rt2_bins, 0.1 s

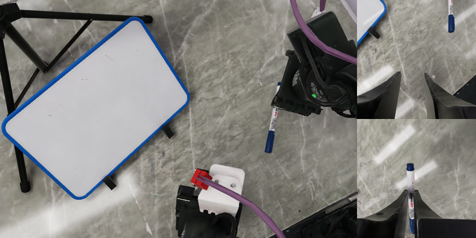R 267 -276 86, 38 -6 -92, -62 -76 -20, 9. L 165 -73 146, 65 -55 -52, -61 -79 8, 37. Camera 143 -4 755, 25 -12 -96, -44 -90 0

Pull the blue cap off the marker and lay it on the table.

0 128 138 130 132 124 129 255 130 125 126 128 128 128 148
